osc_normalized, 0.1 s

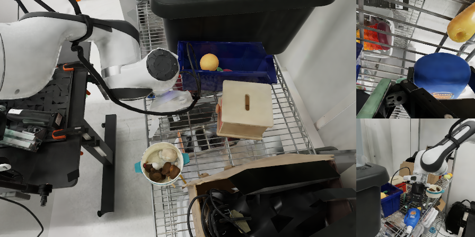R 580 42 25, -14 42 -89, -93 -37 -3, 73. Camera 640 -427 713, 2 45 -89, 100 -7 -1

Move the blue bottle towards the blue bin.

[-0.001, -0.002, -0.003, 0.000, 0.000, 0.000, -0.99]
